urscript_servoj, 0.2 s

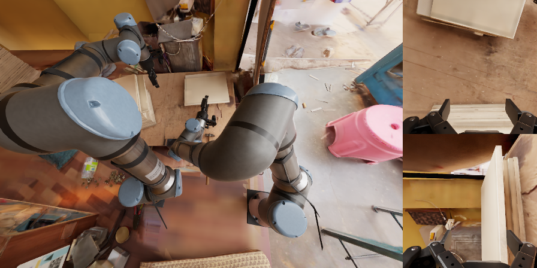R joints -24 -129 -104 -128 343 -90, 594 61 95, 99 -12 -1, -1 0 -100, 87. L joints -70 -107 -89 -74 90 83, 611 378 211, 0 0 -100, -90 -44 0, 88. Camera 72 -21 765, 37 12 -92, 14 -99 -7
servoj([-0.4268, -2.2450, -1.8210, -2.2309, 5.9791, -1.5658]) # right
rq_move(3) # right
servoj([-1.2300, -1.8658, -1.5517, -1.2942, 1.5749, 1.4511]) # left
rq_move(0) # left

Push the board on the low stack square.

servoj([-0.4145, -2.2075, -1.8540, -2.2341, 5.9934, -1.5637]) # right
rq_move(0) # right
